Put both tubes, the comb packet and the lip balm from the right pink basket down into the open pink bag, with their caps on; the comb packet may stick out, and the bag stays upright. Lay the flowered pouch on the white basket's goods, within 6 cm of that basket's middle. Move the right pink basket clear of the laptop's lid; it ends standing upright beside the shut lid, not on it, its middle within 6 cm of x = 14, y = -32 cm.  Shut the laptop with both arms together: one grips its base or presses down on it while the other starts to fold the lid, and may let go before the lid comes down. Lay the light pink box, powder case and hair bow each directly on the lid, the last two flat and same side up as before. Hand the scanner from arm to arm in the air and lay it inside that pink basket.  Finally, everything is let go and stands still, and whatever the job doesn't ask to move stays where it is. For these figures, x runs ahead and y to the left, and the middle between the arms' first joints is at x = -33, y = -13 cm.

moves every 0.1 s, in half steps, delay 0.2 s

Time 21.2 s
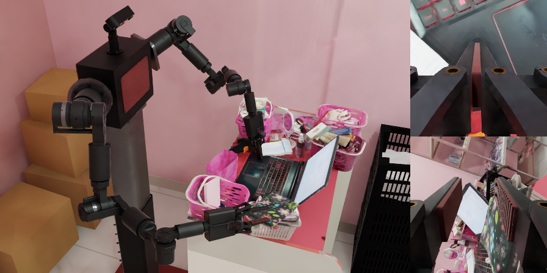C535 R557779526590515541506589455033e419788540 L566834673520596480430500428000e524769765

R597496563427476479500
R602494566422476479500
R585496555439480484500
R564494543453484487500
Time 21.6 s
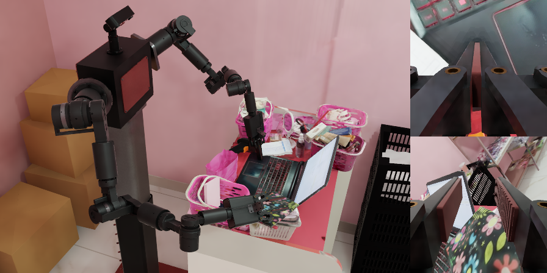C535 R575779538586525545529549418033e429781535 L566834673520596480430500428000e524769765

R533496522476492494500
R511498507
hold
hold
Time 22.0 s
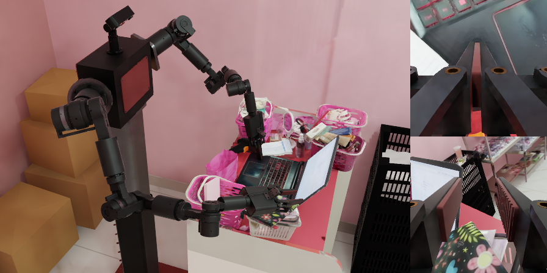C535 R584778544584530545537529412033e437777533 L566834673520596480430500428000e524769765

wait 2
R525516523490498497495
R553530547483496495495
R577540572477492495493
R588544581474490492493
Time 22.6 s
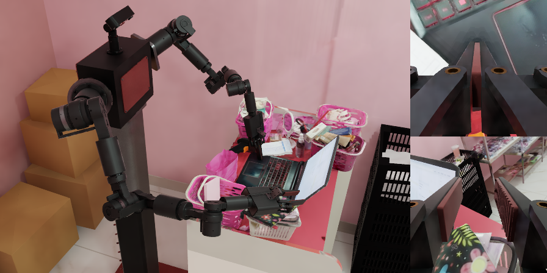C535 R589781547584531544539523411029e441775535 L566834673520596480430500428000e524769765

R589544583474490492493
R588544579476492494493
R576538564486496496493
R566534553498500501493
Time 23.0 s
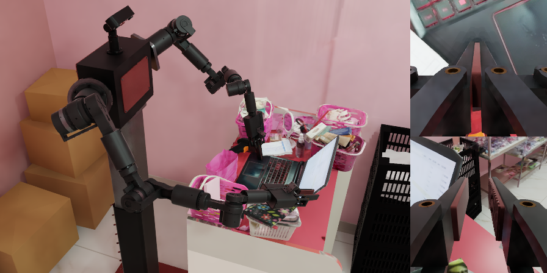C535 R607791561583535543545501411019e453768544 L566834673520596480430500428000e524769765

R560530542503500501494
R558526539504500501495
R530508530504500501495
R502486523505502502495
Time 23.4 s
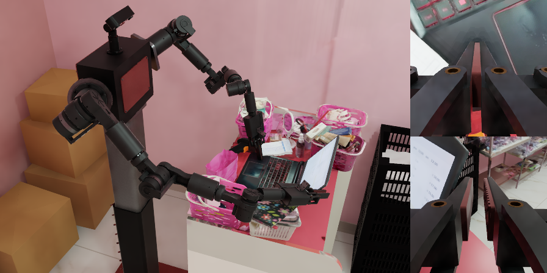C535 R619800570583536542546498411006e464758551 L566834673520596480430500428000e524769765

R481472519498490501500
R469466520496480501500
R447456525496472506500
R433452532493468509506
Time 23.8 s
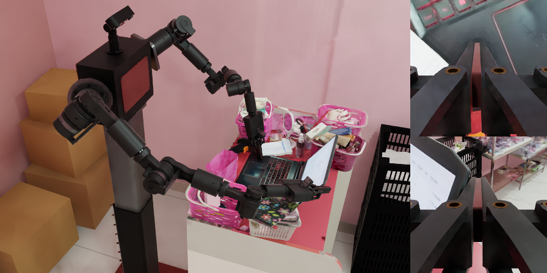C535 R617794573580536547550501413000e466755550 L566834673520596480430500428000e524769765

R424462536486474514500
R418470538483480517500
R414484539477486519500
R411492542475492524500
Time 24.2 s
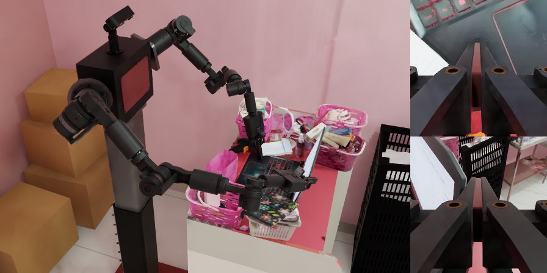C535 R602787580566549557564501424000e464755543 L566834673521596480430500428000e524769765

R414504545471500525500 L494462506
R415510547471508527500e499502509 L485422512
R419516552473512526500e505504526 L477390506
R423520557477514525500 L478372504
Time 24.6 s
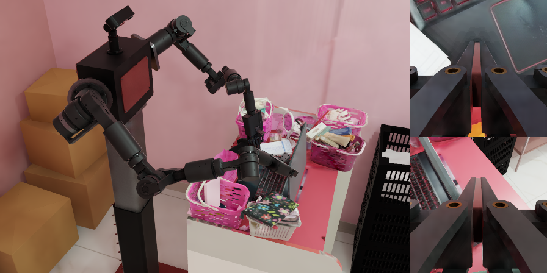C535 R584788588555570545562501422000e462756540 L563828674520596481430500428000e526767764

R426526560480514522500 L469372479494522496500
R428532560482516521500 L464380458489544493500
R434538558486518520500 L458394436487556494500
R437546561487516517500 L453396423485564493500
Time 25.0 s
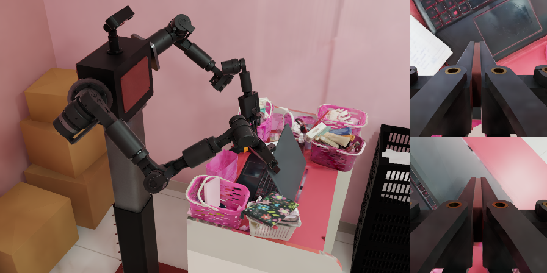C535 R569794599545585527550501414000e463757548 L556804671518595475420499440000e531761760

R442556557490516514500 L461414431487552494500
R445562554494518513500 L470432447490540495500
R450572545495512510500 L483464470495520498500
R455580540496506508500 L497488491
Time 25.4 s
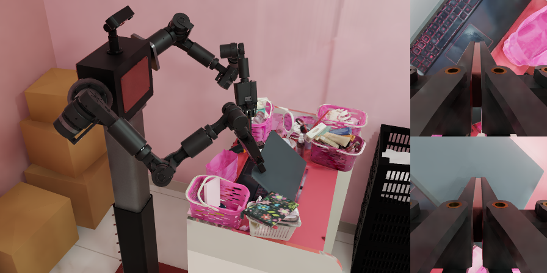C535 R558804610539591516537500407000e462760557 L548786658509592461403500477000e536754755

R465572527 L499500498
R473564520
R481558513
R486554509
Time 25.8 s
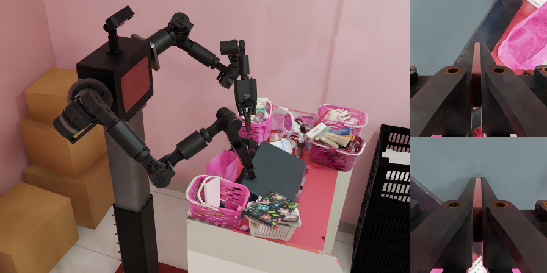C535 R551819616536592513535499406000e458765561 L547784657509591460402500478000e537753754

R487552507
R489552504
R492530503
R496510501
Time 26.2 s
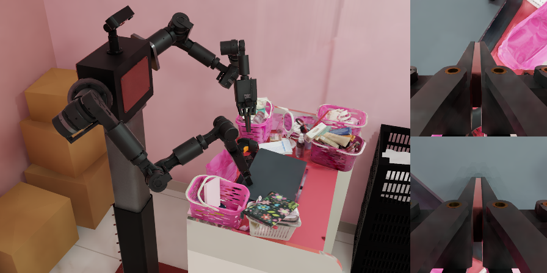C535 R549829617536592513535499406000e454769561 L547784657509591460402500478000e537753754

hold
hold
R498502501
R498504501
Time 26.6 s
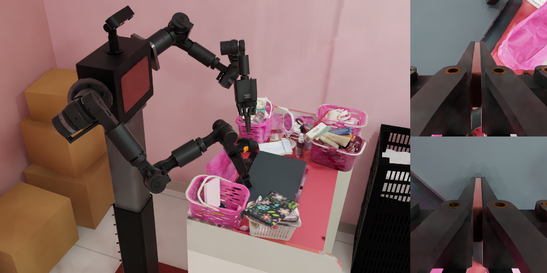C535 R548831617536592513535500406000e452770561 L547784657509591460402500478000e537753754

R500506500
R500506500
R498506501
R498506501
R500500500
R500500500
hold
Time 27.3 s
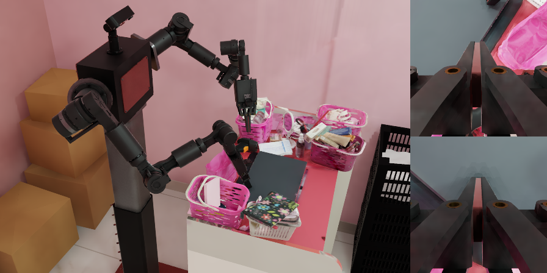C535 R548831617536592513535500406000e453770561 L547784657509591460402500478000e537753754

hold
R496462495500500500540 L500500500500500500540
R491424493500500500540 L500500500500500500540
R491396486499500498532 L500500500500500500534
R490386478499500498512 L500500500500500500514
R481400458498510511500 L480494469499512496500
R473418442494520524500 L459486438495524493500
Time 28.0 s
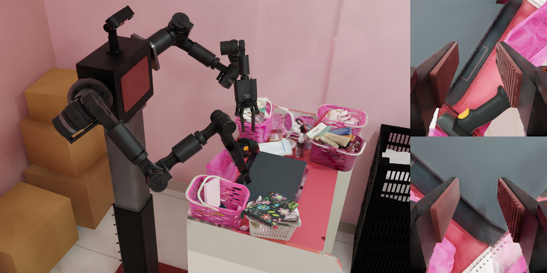C535 R544814616535593513535500407040e457765560 L547784657509591460402500478039e537752752

R462436418491530533500 L437480408495534491500
R452446402489536540500 L428478392494538489500
R449456393486538545500 L423476385493540487500
R451460392487538547500 L423476385495540487500
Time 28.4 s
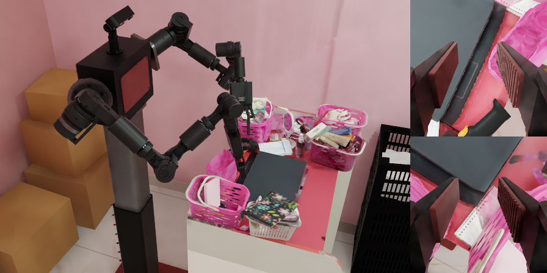C535 R535801599514599502516500401040e467754560 L537781640506589456400506500039e536750742

R455484397490532538500 L423476385496540489500
R460506406492526531500 L423474385494540489500
R467526418492522526500 L430486393494538489500
R473532429493520522500 L437496399495536491500
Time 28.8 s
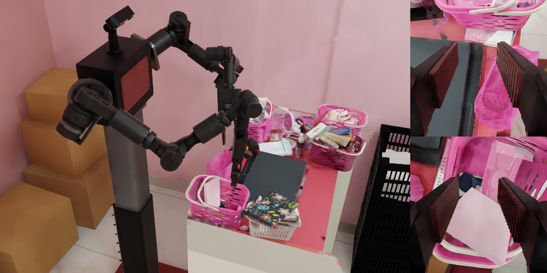C535 R526797579485599495493494400040e473743558 L522777617500587452405516528039e532744725

R484518461498510511500 L449520410498518494500
R495504487 L458540417
L467552431
L473552442
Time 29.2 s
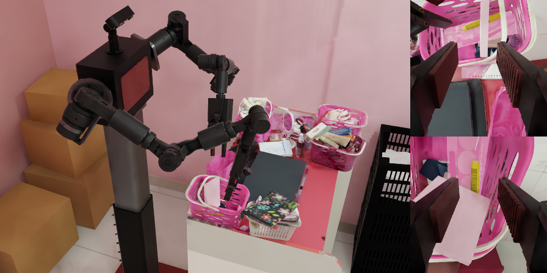C535 R522801569475596493486489402040e473741555 L511780598496587450411520542039e526740713

L487530469
L494508489e501492497
Le508490504
hold
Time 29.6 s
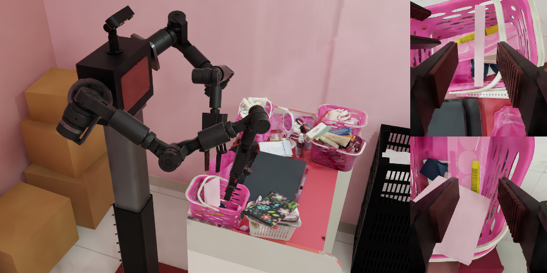C535 R522801569475597493486489402040e473741555 L507787590496587450412520542039e521741708

hold
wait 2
R490534501497500499495 L498526488501500502490
R480566503497502499495 L497552473501500502490
R475580501497502499493 L497554473500500500492
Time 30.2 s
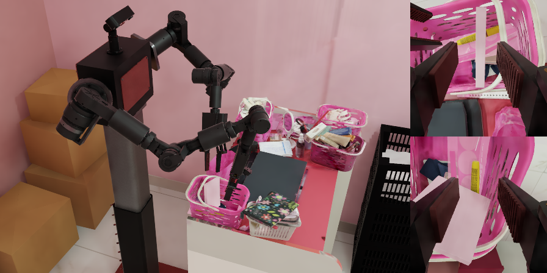C535 R523802569476597493485490402039e472743555 L508788589496586450412520542037e521740708

R475580502 L496546476
R479566501 L496540478e497490492
R483552500 L497540480e499484492
R486546496 L500522487
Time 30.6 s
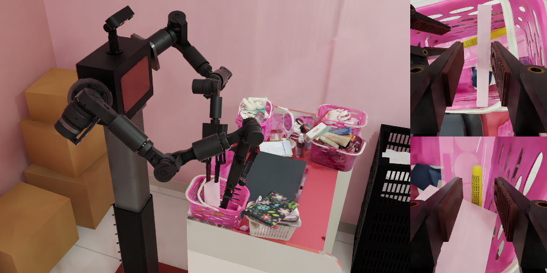C535 R518818569476597492484488402032e467752554 L506799584495587450412520543027e519742706

R487546498 L503508497
R491528499
R497508499 Le506490500
Le504490501
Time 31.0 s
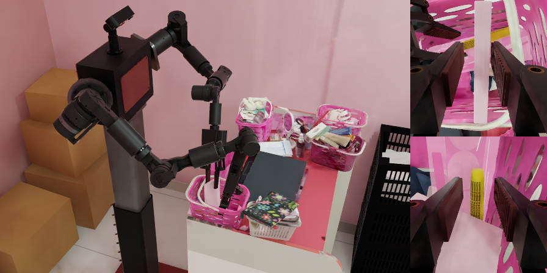C535 R515826569476597492484488402032e464757553 L507801582496587450411520542027e519740706

hold
hold
hold
R501500502500500500495 L500500500500500500495
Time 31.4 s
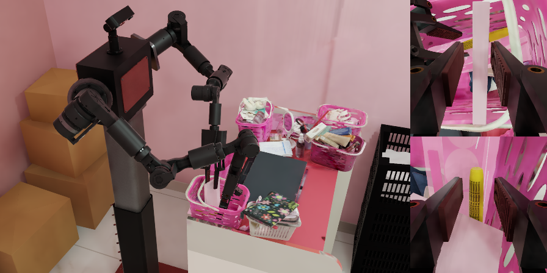C535 R515826569476597492484488402032e464758553 L506802582496587450412520542027e519740706

R501500502500500500495 L500498500500500500495
R500500500500500500492 L498500501500500500492
R500500500500500500492 L500500500500500500492
R500500500500500500492 L500500500500500500492e509484501
R500500500500500500492 L500500500500500500492e509484501
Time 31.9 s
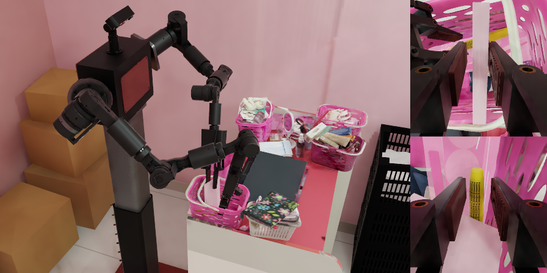C535 R515826569476597492484488402021e464757553 L506801582496587450412520542017e520739706

R500500500500500500493 L502498499500500500494
R500500500500500500494 L500500500500500500495
R500500500500500500495 L500500500500500500495
R500500500500500500495 L500502500500500500495
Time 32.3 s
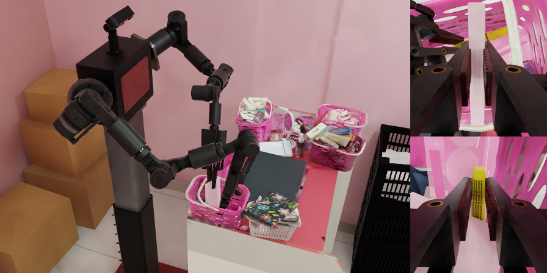C535 R515826569476597492484488402014e464757553 L506801582496587450412520542007e520738706

R500500500500500500495 L500500500500500500495
R500500500498500501506 L500500500500500500495
L500500500500500500495
L500500500500500500506
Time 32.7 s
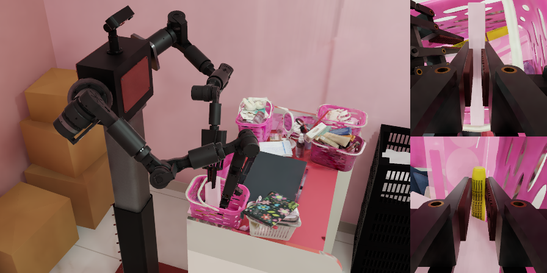C535 R515826569476597492484488402013e464757553 L507801582496587450412520542006e521738706

hold
hold
L494472502
L489444506
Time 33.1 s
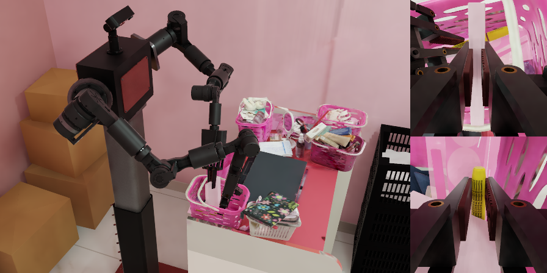C535 R515826569476597492484488402013e464757553 L507801582496587450412520542007e521736706

L486416509
R500498500 L486404514
L488394519
L490392525e522436501
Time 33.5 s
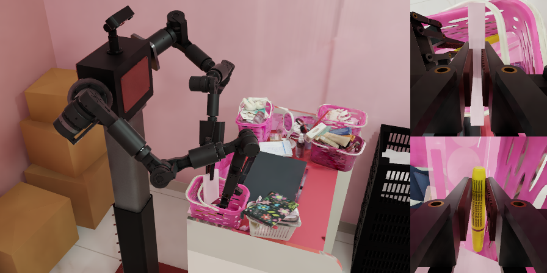C535 R515826569476597492484488402013e464757553 L504787584496587451412520542007e523731705

R504474499 L501414533e528450513
R508446497 L514442544501500496500
R520414497 L532470565499498492500
R530396496 L544488582498496488500
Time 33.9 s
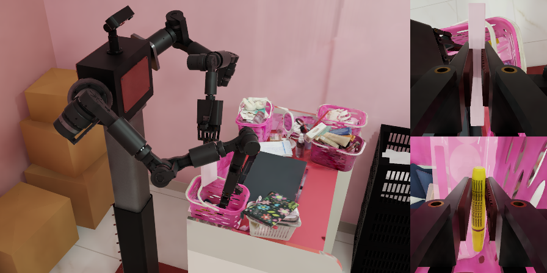C535 R516822569475597491485487402013e466754553 L503770592497587451412521542007e529723709

R529390504506490492500 L567506597499494485500
R519392512509480484500 L576514605501496485500
R509416524508478482500 L593528599501492478500
R504440535509480484500 L602538589498490471500
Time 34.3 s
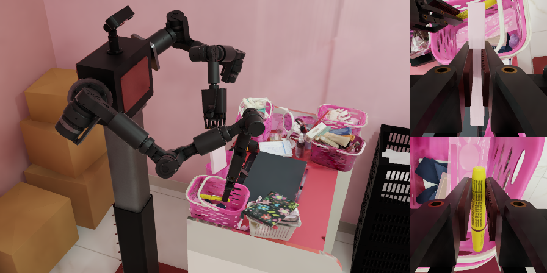C535 R520800570481598493491491401013e470747553 L514769610506586450413529540007e537726721

R503460567515468478500 L606548577499488468500e519542578
R502470595518458468500 L610554569501488468500e511544573
R499484615520454465500 L608556565501488466500
R496490627520454467500 L610554565499488467500
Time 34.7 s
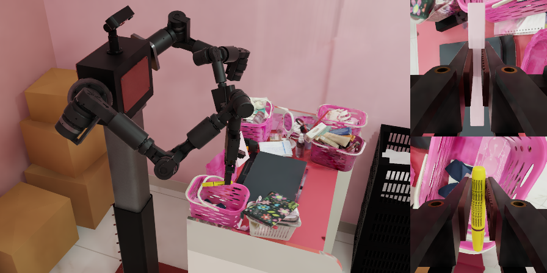C535 R522789583499600500513501401013e469749553 L536777626529582450419548533007e542732738

R496492631518454468500 L608554565499490468500
R496492631518454468500 L609556567501488468500
R495494629520454467500 L609556567501488466500e488542574
R493494630520456467500e468538501 L609556567501488466500e483544572
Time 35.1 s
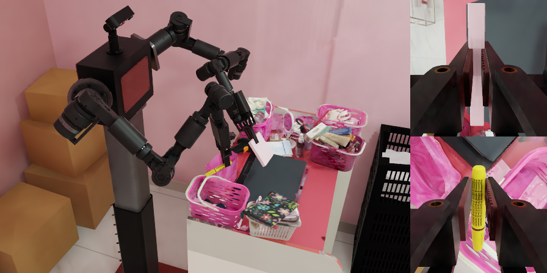C535 R522787609520596517546506412013e464758556 L559788638552571453430567525007e542739753

R494506608519458470500e463540486 L591560559501490472500
R494516589516460473500 L578562551501492474500
R494538560511476483500 L553560536501496485500
R496554542507486489500 L535558528
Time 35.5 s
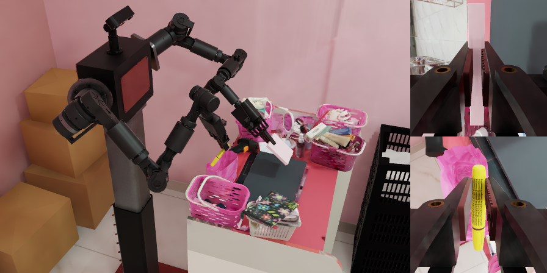C535 R522788633532586538573503432013e456767556 L579798649569558457445581520007e540746765

R497584522506488492500 L524556519
R497608510504490494500 L521558518
R492608503503494497500 L516560515
R495594498503494497500e447526464 L515556514e486522514
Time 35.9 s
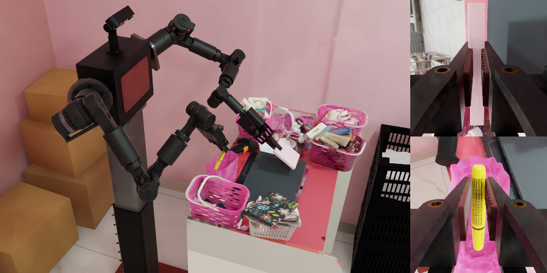C535 R522803640535582546580500440013e445775552 L584810653571556457446582520007e538749770

R497576497e463516473 L507532508
R496564495 L502512506
R497534499
R497512499
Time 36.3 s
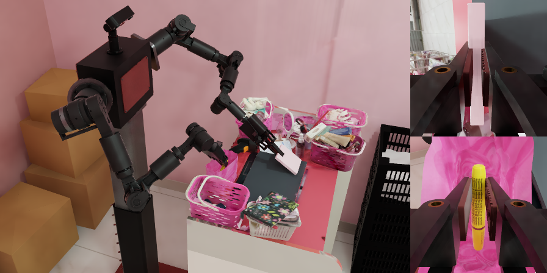C535 R521819639535581548581499442013e436780547 L587818656571557458447582521007e536751772

hold
hold
R500500500500500500520 L500502500500500500530
R500500500500500500520 L500502500500500500530
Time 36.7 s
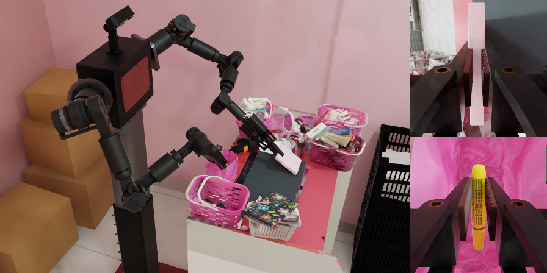C535 R521821638534581548581500442013e435781547 L587818656571557458447582521007e536751772

R500498500500500500516 L491520503500500500522
L483538506500500500505
R492462490490500508500 L474542509
R486424479482500515500 L468534511
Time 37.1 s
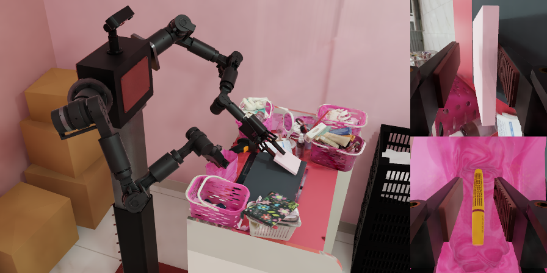C535 R521821638534581548581500442032e438779548 L586820656571556458447582520035e535753773

R493400475477498513500 L457518515
R493402469478498514500 L446506521
R500424451486530515500e568442518 L455490518502500506500
R507444436493560517500e537466514 L469478515506500511500
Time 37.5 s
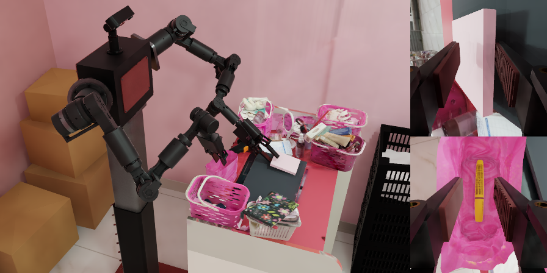C535 R517805633524591534582500442032e450771552 L578824660571556458447582520035e533755774

R507460419493570517500 L481448519510498517500
R508466410496574518500 L487426524513496525500
R509468407496576518500 L489432523496464536500
R511470405494576519500 L490452525479432543500e493524439
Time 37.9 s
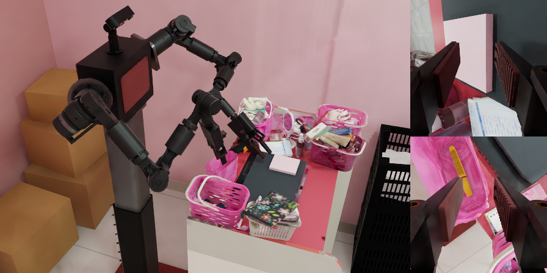C535 R518796616524595518542506409032e459763555 L571817664563568464437573526035e535754772

R509468406496576518500 L481464524476424547500e484538431
R509470406496576518500 L479472531476424547500
R508474410496576518500 L479468531476424547500
R506478415496574518500 L479468531476424547500
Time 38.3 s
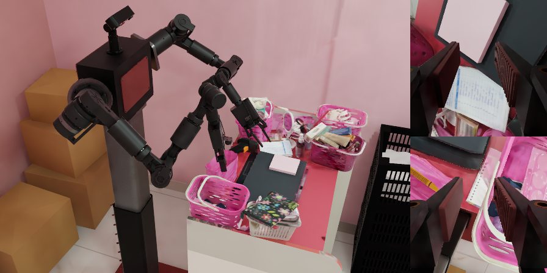C535 R520790596516599503484505401032e464758558 L569808671553583483416548474035e535755762

R502496421498534513500 L481468530476424547500
R497512427498496507500e495496438 L482468532476424547500
R492528431499478503500e481510422 L485474524482440538500
R491538433498468501500 L489480517487458528500
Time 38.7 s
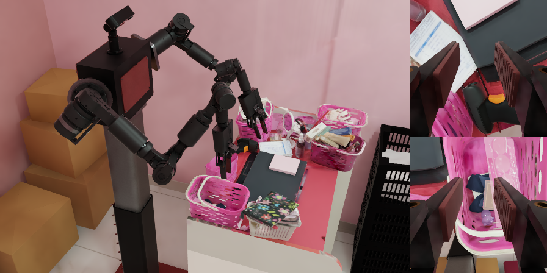C535 R520788581507600498457501410032e466755554 L566802679528595491437512423035e534756755

R492526460500482500500 L494490508492480513500
R498508488
hold
hold
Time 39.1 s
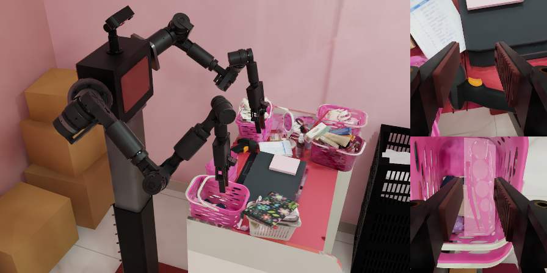C535 R519794572507600498471500404032e462757544 L565799681518598489451499413035e534757753

hold
R492540501484502491534
R482580502471504483534
R475614507463502479524
R477626506457502475506
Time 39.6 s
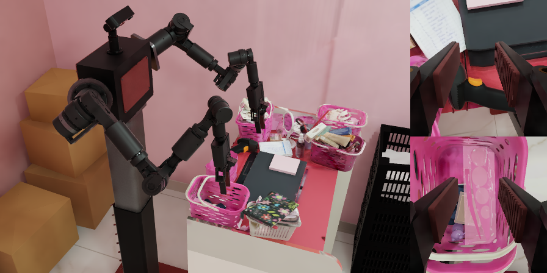C535 R518801572514598488468493405059e458762545 L565799681518598489451499413035e534757754

R492620503474498486500
R510608499493496498500
R516588490
R514568493
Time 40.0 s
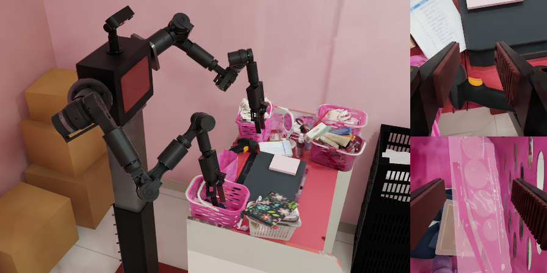C535 R518825573524592470466479408065e447772546 L565799681518598489451499413035e534757754

R507536495
R501512497
hold
hold
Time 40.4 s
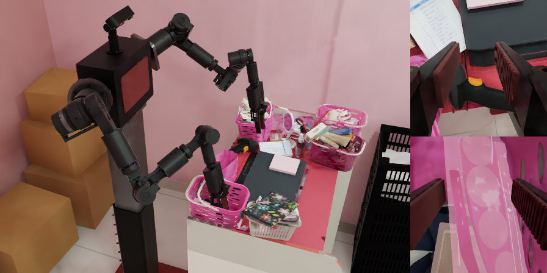C535 R520833571524593470465479408065e444774546 L565799681518598489451499413035e534757754

R500500500500500500492
R500500500500500500492
R500500500500500500484
R500500500500500500484
R500500500500500500484
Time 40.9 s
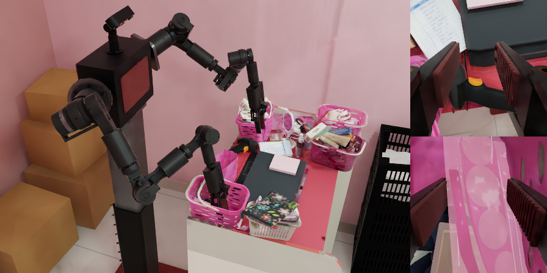C535 R520833571523593470465479409053e444774546 L565799681518598489451499413035e534757754

R500500500500500500484
R500500500500500500492
R500500500500500500492
R500500500500500500492
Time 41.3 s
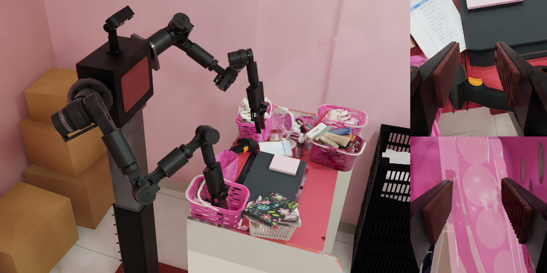C535 R520833571523593470465479409045e444774546 L565799681518598489451499413035e534757754

hold
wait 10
R501484504509500524490
R500468506517500547490
R506456506525504563490
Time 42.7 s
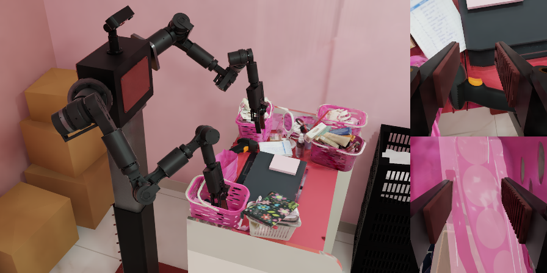C535 R519833571517594471469478408044e449770548 L565799681518598489451499413035e534757754

R515448505527502571490
R517428505523506558490
R514414504518508545490
R510440505510506522490
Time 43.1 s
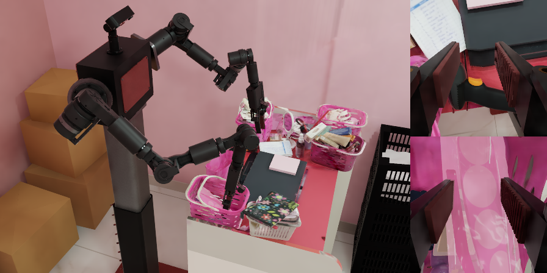C535 R521824571473595488477481404044e468749557 L565799681518598489451499413035e534757754

R502418506503510509490
R501384504501512504490
R505388515501512502490
R505414526501512502490
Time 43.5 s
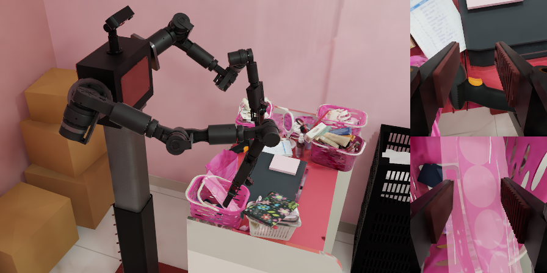C535 R521806572461592494473483405044e478727564 L565799681518598489451499413035e534757754

R503438550504538501490
R503454567506564498490
R501474587509574497490
R500488602509576497490
